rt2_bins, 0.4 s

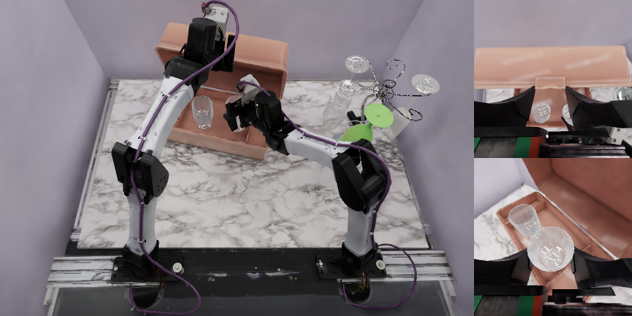R 468 39 173, 77 57 -28, 60 -80 -1, 68. L 548 90 330, 90 -23 -38, -25 -97 0, 69. Camera -164 56 955, 50 -2 -87, -2 -100 2

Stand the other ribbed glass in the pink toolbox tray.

0 128 128 108 128 128 128 179 128 128 128 128 128 128 176
